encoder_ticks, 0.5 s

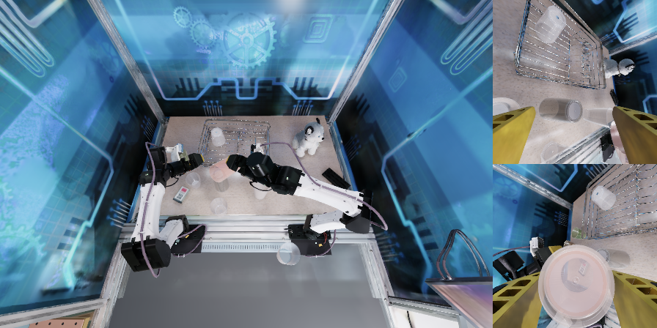R joints 66 75 74 -28 16 70, 208 43 315, 60 66 -46, 9 -62 -78, 67. L joints 8 54 51 -43 41 -23, 264 230 230, 60 -58 -56, -4 -71 70, 92. Camera -170 -1 953, 51 0 -86, 0 -100 0
2798,2899,2889,1733,2235,2840,67,2141,2664,2626,1558,2518,1790,92

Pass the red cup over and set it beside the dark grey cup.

2913,3085,3004,1417,2442,2729,26,1999,2621,2494,1561,2088,1953,93
